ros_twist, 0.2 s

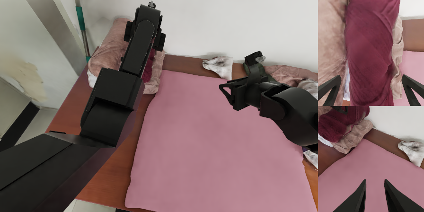R 499 -188 227, 75 34 -57, 42 -91 1, 29. L 729 85 208, 50 18 -85, -9 -96 -26, 99. Base. Camera 219 26 579, 51 0 -86, 0 -100 1

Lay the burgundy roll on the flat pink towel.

right_twist: {linear: {x: 0.001, y: -0.002, z: 0.001}, angular: {x: 0.00, y: 0.00, z: -0.01}}
right_gripper: {position: 0.030}
left_twist: {linear: {x: 0.021, y: 0.005, z: -0.024}, angular: {x: 0.04, y: 0.04, z: 0.01}}
left_gripper: {position: 0.100}
cmd_vel: {linear: {x: 0.000, y: 0.000}, angular: {z: 0.00}}
